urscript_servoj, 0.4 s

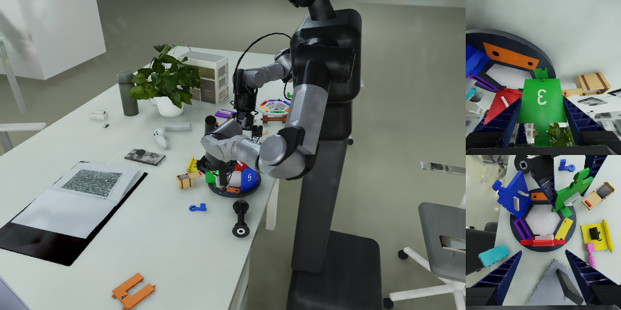R joints -40 -34 51 -109 -56 72 -121, 274 18 83, -4 50 -86, 100 9 1, 92. L joints -10 50 -26 -110 60 56 -58, 328 154 59, 24 -44 -87, 88 47 0, 79. Camera -52 1177 834, 25 -80 -54, -96 -29 0
servoj([-0.6985, -0.5952, 0.8986, -1.8961, -0.9817, 1.2653, -2.1055]) # right
rq_move(28) # right
servoj([-0.1749, 0.8684, -0.4535, -1.9220, 1.0420, 0.9832, -1.0170]) # left
rq_move(59) # left

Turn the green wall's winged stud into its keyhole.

rq_move(26) # right
servoj([-0.3224, 0.9016, -0.5070, -1.7471, 1.3046, 1.0613, -0.6166]) # left
rq_move(97) # left
